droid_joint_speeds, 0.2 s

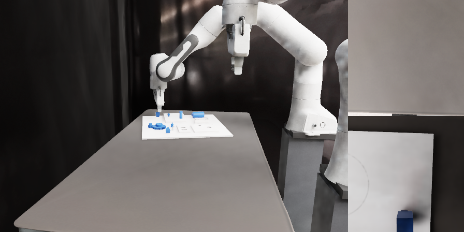R joints -13 50 -2 -88 2 137 13, 679 -422 49, -1 0 -100, 28 -96 0, 26. L joints 1 -38 0 -159 -1 121 45, 331 255 315, 1 -2 -100, 3 -100 2, 78. Camera 381 1052 374, 14 -96 -23, -99 -15 0

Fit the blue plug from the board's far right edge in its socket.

[0.00, 0.07, 0.01, 0.07, 0.00, -0.01, -0.03, 0.64, 0.00, 0.00, 0.00, 0.00, 0.00, 0.00, 0.00, 0.00]
